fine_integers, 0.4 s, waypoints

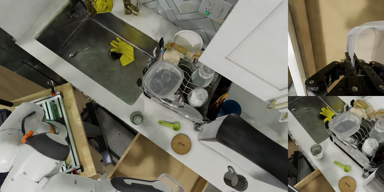R 462 -501 198, 11 8 -99, 83 54 13, 9. Camera 473 -203 1171, 8 22 -97, 94 -34 0
46158,-50099,19756,14712,27084,1904,915

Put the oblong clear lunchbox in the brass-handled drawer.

46615,-52045,12724,14528,27507,1956,29
